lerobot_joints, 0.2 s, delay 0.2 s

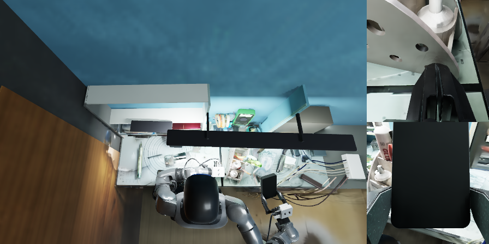R joints 62 -38 -29 8 76 -36 76, 47 -338 154, 93 29 -23, 29 -96 -1, 71. L joints -45 19 -65 -21 -30 46 -7, 142 -149 49, -2 -85 -53, -100 3 -1, 0. Camera 54 54 1105, 35 2 -94, 2 -100 -2
{"right_j1.pos": 62.5, "right_j2.pos": -37.8, "right_j3.pos": -29.1, "right_j4.pos": 8.3, "right_j5.pos": 75.5, "right_j6.pos": -36.3, "right_j7.pos": 75.6, "right_grip.pos": 86, "left_j1.pos": -44.5, "left_j2.pos": 19.5, "left_j3.pos": -65.4, "left_j4.pos": -20.7, "left_j5.pos": -30.4, "left_j6.pos": 46.5, "left_j7.pos": -7.5, "left_grip.pos": 0}

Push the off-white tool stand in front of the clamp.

{"right_j1.pos": 62.5, "right_j2.pos": -37.8, "right_j3.pos": -29.1, "right_j4.pos": 8.3, "right_j5.pos": 75.5, "right_j6.pos": -36.3, "right_j7.pos": 75.6, "right_grip.pos": 66, "left_j1.pos": -47.2, "left_j2.pos": 11.2, "left_j3.pos": -67.0, "left_j4.pos": -12.5, "left_j5.pos": -29.0, "left_j6.pos": 47.2, "left_j7.pos": -8.0, "left_grip.pos": 0}
